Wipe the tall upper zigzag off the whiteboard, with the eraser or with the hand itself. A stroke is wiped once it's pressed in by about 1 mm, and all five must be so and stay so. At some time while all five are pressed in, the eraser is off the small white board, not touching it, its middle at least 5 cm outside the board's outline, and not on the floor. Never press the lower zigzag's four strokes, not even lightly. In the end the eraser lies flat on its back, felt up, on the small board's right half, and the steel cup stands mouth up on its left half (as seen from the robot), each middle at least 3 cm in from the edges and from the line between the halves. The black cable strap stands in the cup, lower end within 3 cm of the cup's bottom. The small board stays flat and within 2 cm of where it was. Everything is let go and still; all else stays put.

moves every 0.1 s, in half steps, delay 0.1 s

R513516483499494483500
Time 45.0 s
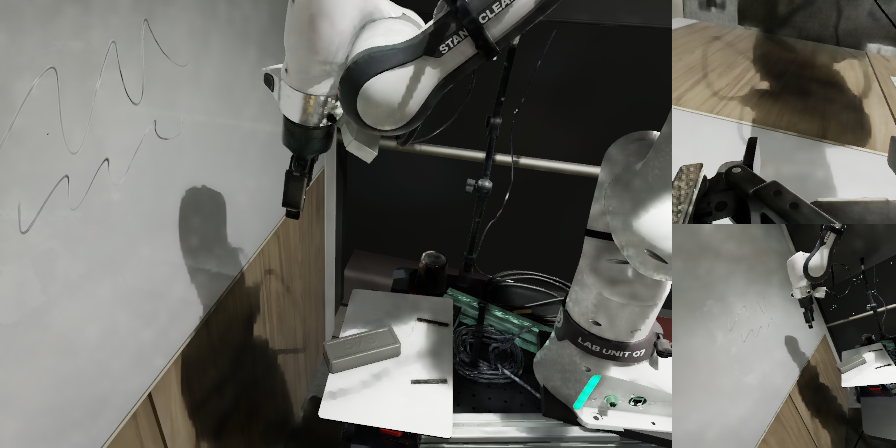C533 R486598413485596522483519403088e602491370

R526534466495490467500
R535546449493484452500
R532548445492482446500
R527546441491482443500
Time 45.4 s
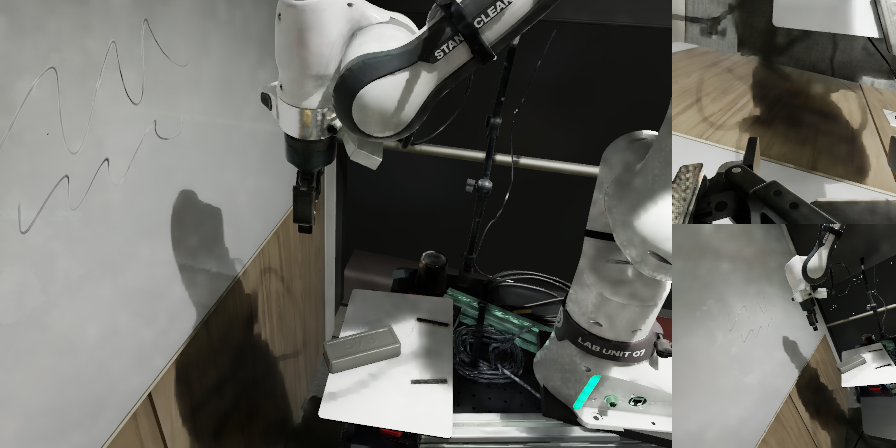C533 R493605408502598520492520402088e597491371

R524548442489482443500
R524548442489482443500
R524548442487482440500
R524548442487482440500
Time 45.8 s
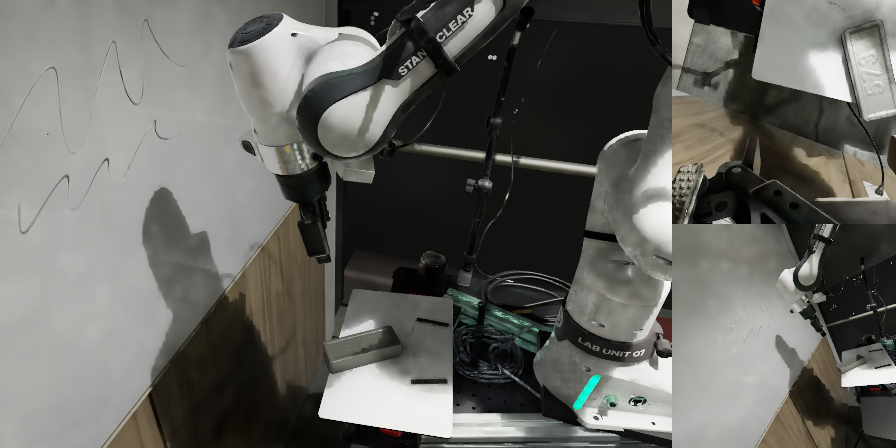C533 R499613399528594518506517402088e585492373

R523548440487482440500
R523548440487484440500
R523548440487484440500
R517542445488486447500
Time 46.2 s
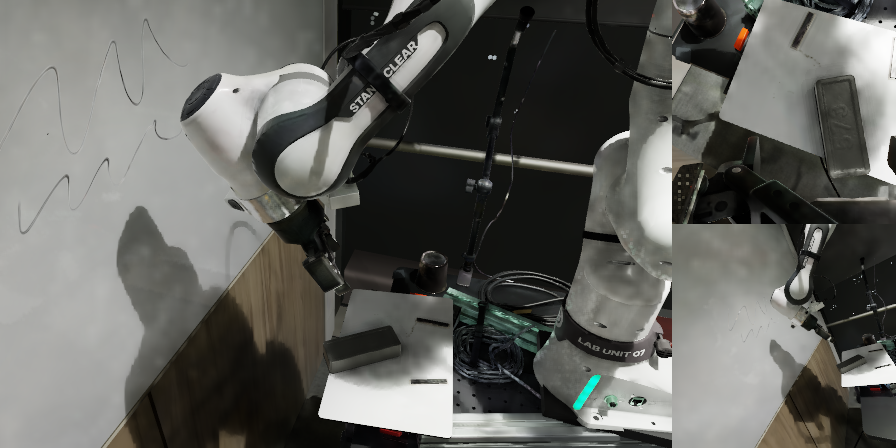C533 R506621391552583518519509402088e570496375

R514536450489488451500
R507526460490490462500
R502516469492492469500
R497504481493496479500
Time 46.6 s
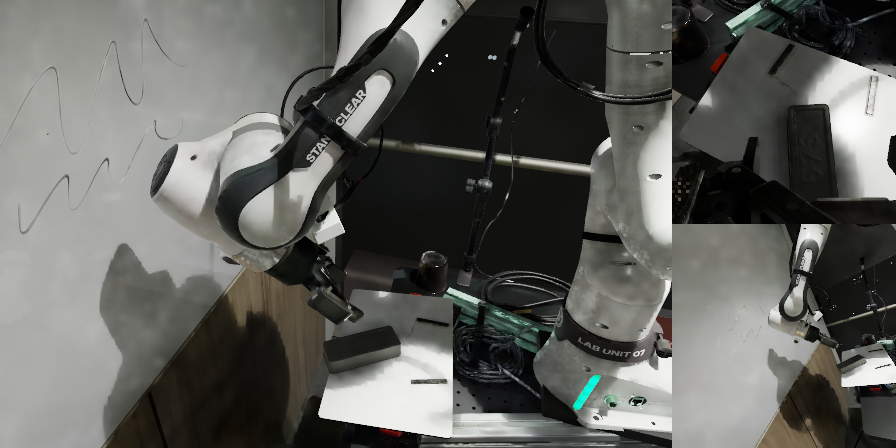C533 R509627385567572519526501404088e558502376

R493494488495498488500
R491488493498500493500
R491486495
R493486494
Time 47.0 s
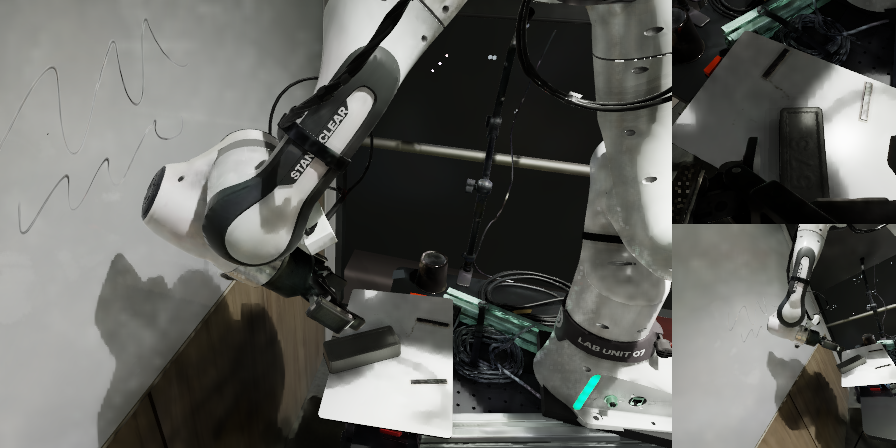C533 R509628384570569519527500404088e554504376

R493488494
R493490494
R495496495
hold
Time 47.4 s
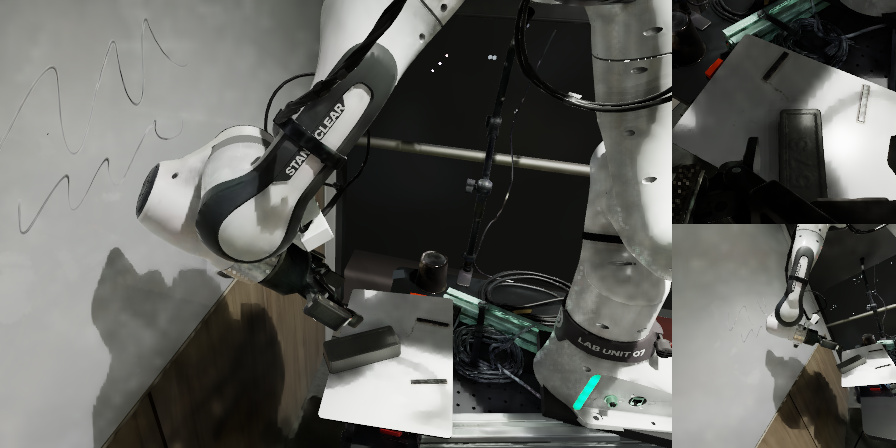C533 R508626383570568519527499404088e554505376

hold
hold
hold
hold
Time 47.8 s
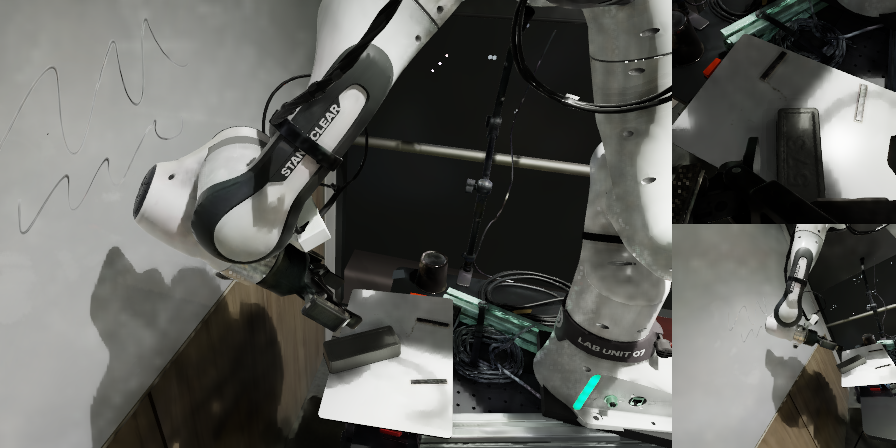C533 R508627383571568519527498404088e552506376

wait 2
R507530506
R512562510
R515592514499498502500
R517616521
R516614523
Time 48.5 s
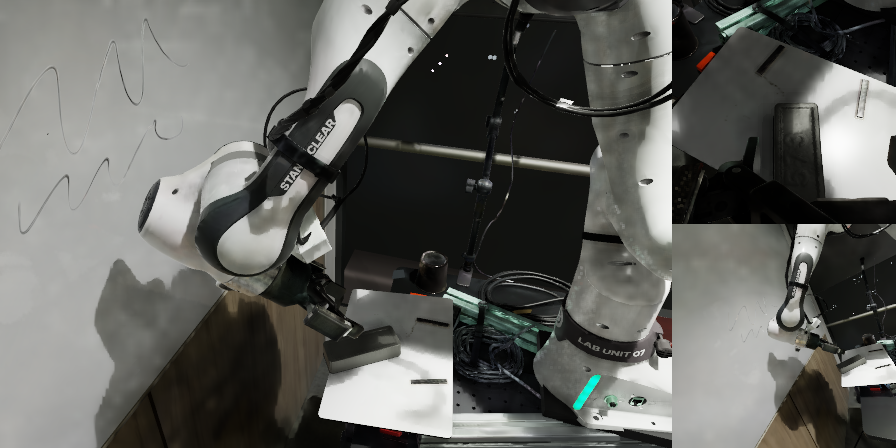C533 R510635383572567517527496404088e549508377

R514602525
R507582521505498505500
R503564519505498505500
R500548516507498506500
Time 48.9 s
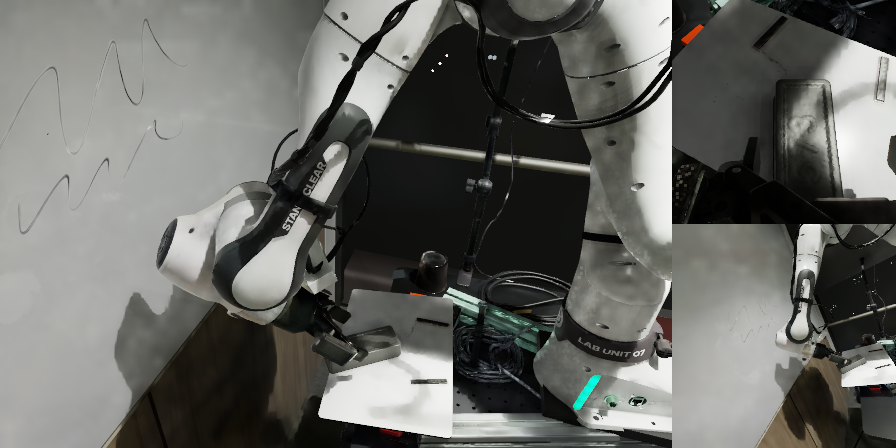C533 R512647384573567517527494404088e544513379

R498538516506498508500
R495530517506500508500
R495526517506500508500
R495522517509500507500
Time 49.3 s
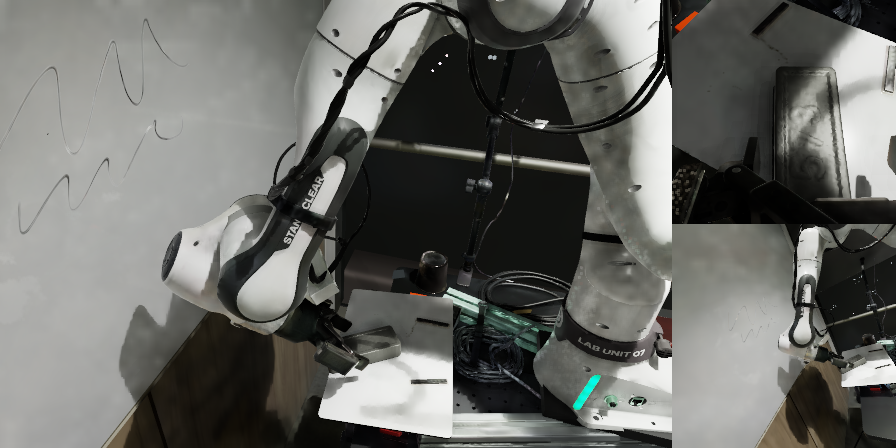C533 R512651384572567517527494404088e542515379

R495520517509500507500
R494518515507498506500
R494518515506498508500
R493516517506498508460
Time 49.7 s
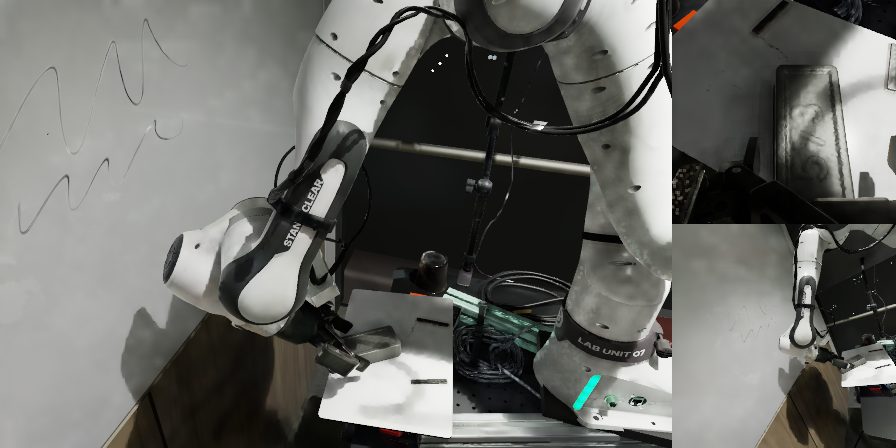C533 R512652384573567517527494404088e541515379

R493514517506498508460
R494514515507498506460
R499512512505500505460
R502508507503500503460
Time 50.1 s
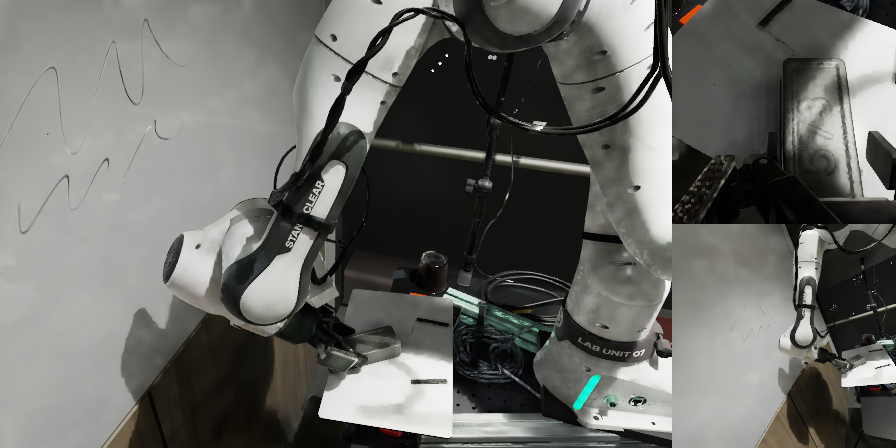C533 R511653385571568518528497404053e541516379

R505504505501500502460
R505502504502500501460
R505502504502500501460
R504502501502500501460
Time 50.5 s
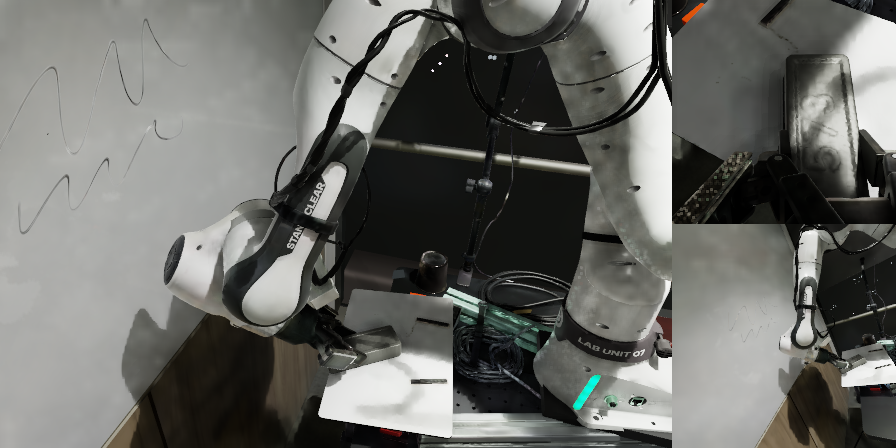C533 R511653385571568519528498404048e541516379

R504502501
R504502501
R504502501
hold
R499456498499500504490
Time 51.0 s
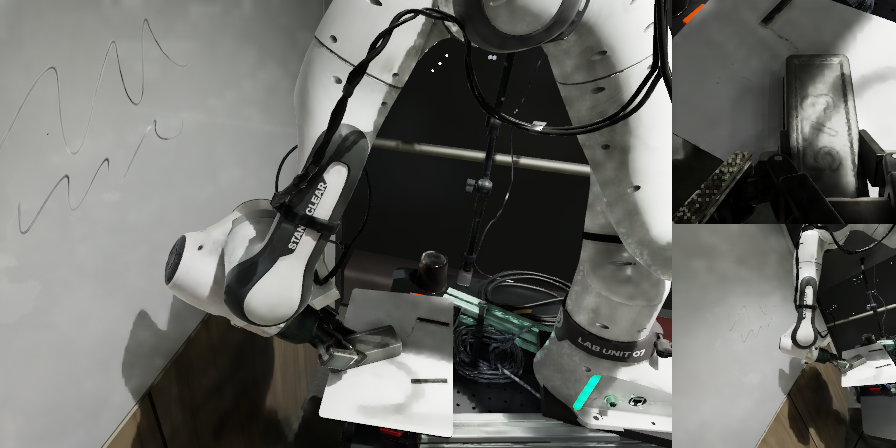C533 R511653386570568519528498404048e542515379

R493410496498502506490
R466372482500506523490
R440342469498510537490
R422326451499516549490
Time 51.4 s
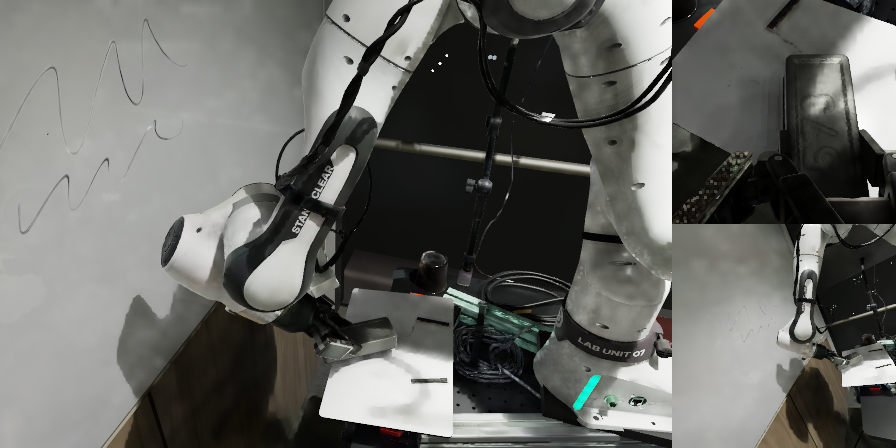C533 R506644386564574519527502404048e549509378

R415326439497518555490
R414334435498518560490
R414344435496520559490
R414350435496520559490
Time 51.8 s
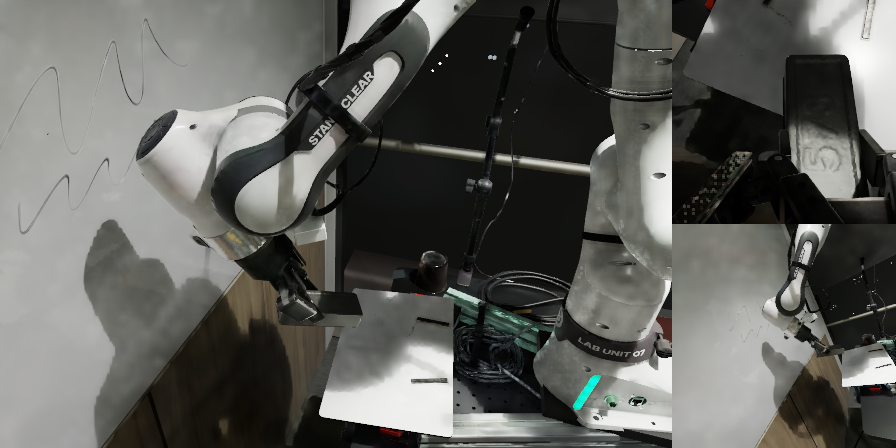C533 R490620380540590516517510402048e566498374

R414352435496518559490
R412352434496518559490
R413352432496518559490
R413352432496518559490
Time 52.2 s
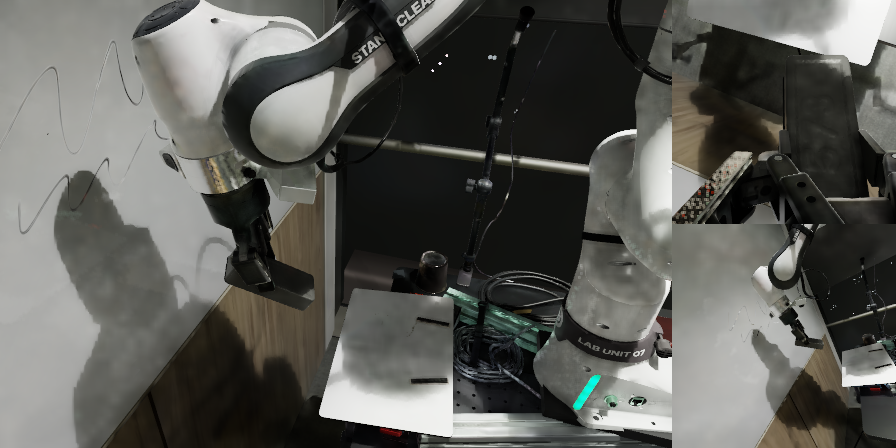C533 R474600373509599514504514401048e580493371

R412354434496518559490
R412356436496518559490
R411356438498518560490
R410354442500516558490
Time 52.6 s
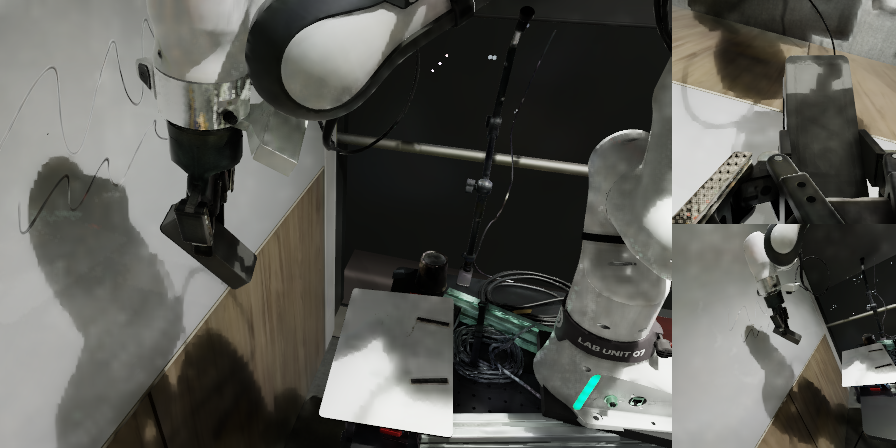C533 R458579365477596513490511401048e590491369

R408354443500516558490
R403352444501516556490
R399350447501518556490
R405364453500516552490
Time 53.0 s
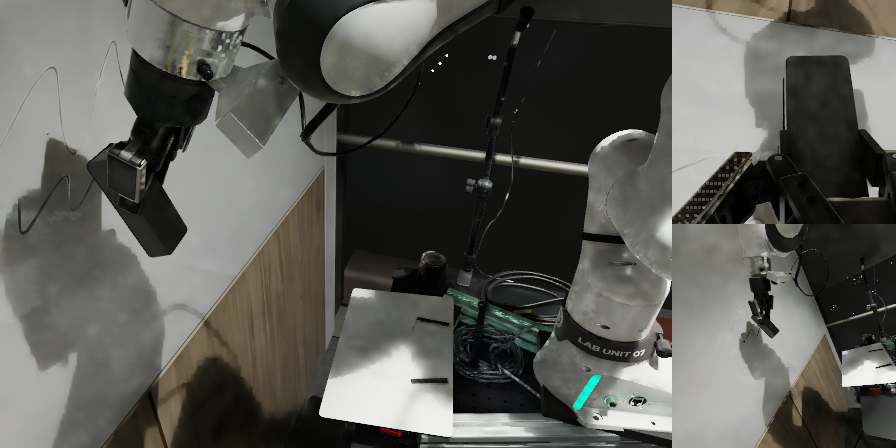C533 R444558357449584517478507403048e594491367

R411376461500516546490
R427404471499512535490
R437422478499510527490
R452448487498506514490
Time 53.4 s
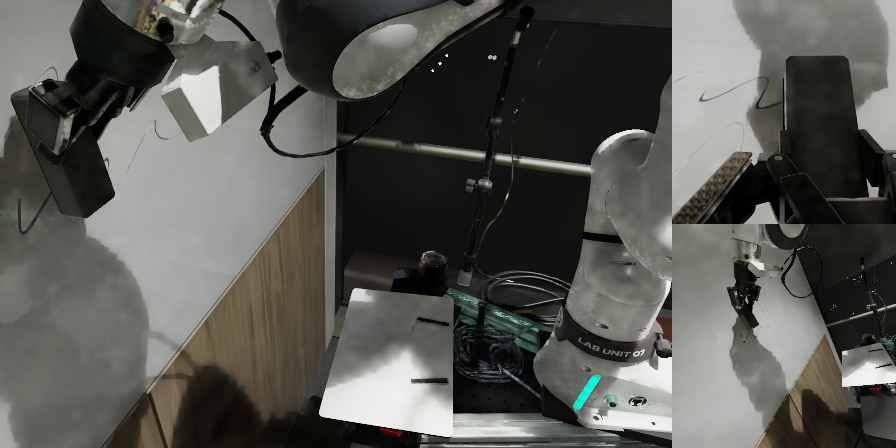C533 R435544352433571521471501404048e593491366

R465466492498504506490
R474476497
R478480498
R480480498
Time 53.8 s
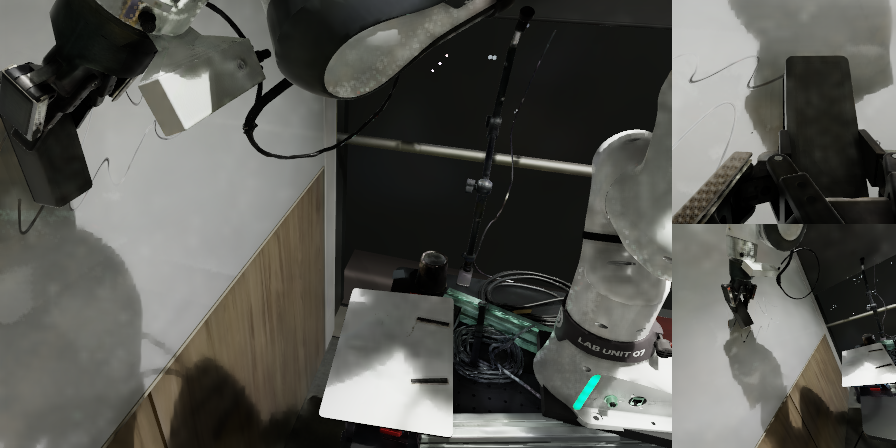C533 R433542351431569521470500404048e592491366

R480480497
R484484498
R490490499
R497496503
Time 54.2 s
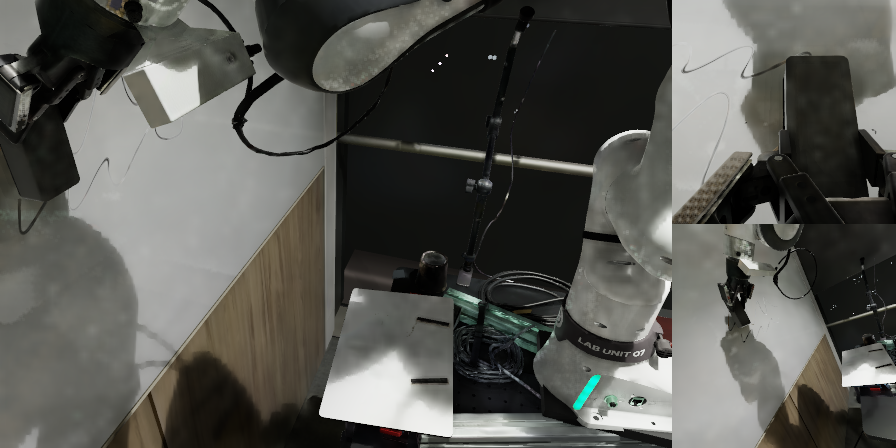C533 R431540351430569521471499404048e590491366

hold
R506500502
R506502502
R506502502
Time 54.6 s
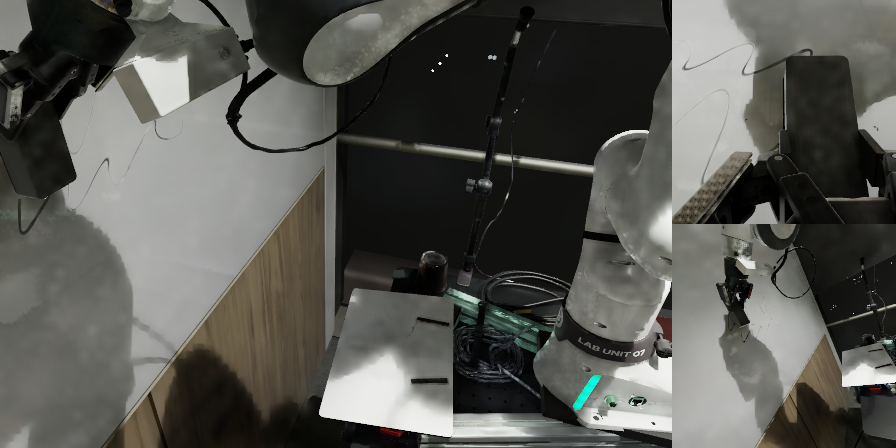C533 R430539351431569522470500405048e589491366

R504500501
R504500501
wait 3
R477498500
R449494498
R437494497
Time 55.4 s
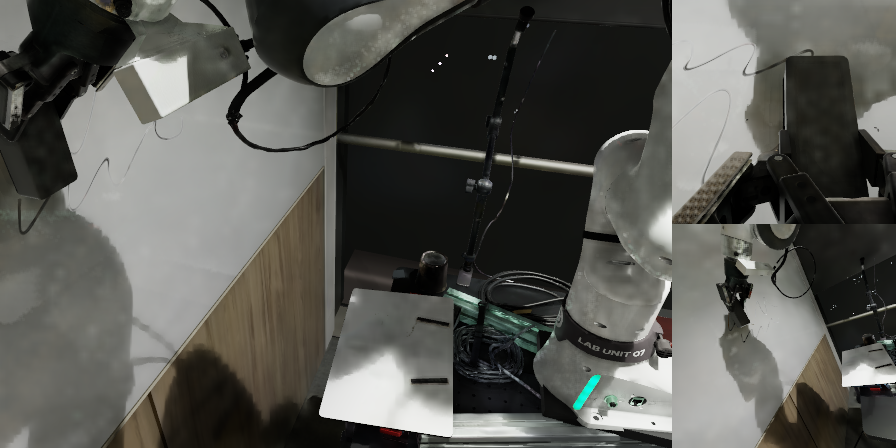C533 R430539351431569522470501405048e588492366

R429496493
R436500492
R446500491
R470500519
